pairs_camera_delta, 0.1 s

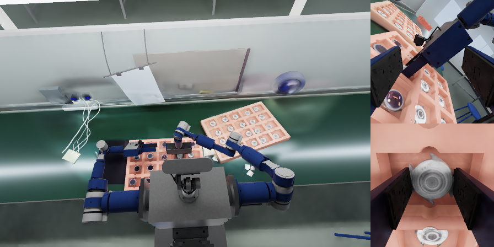R -36 215 1342, 1 48 88, 100 -4 1, 41. L -192 149 1250, 100 -6 1, 2 23 -97, 63. Camera 1285, -2 -53 -85

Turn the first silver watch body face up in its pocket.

R: position x=+0 y=-4 z=-6 grip=-13 | L: position x=+12 y=+0 z=+0 rotation rx=-0.2 ry=-0.1 rz=+0.2 grip=-2
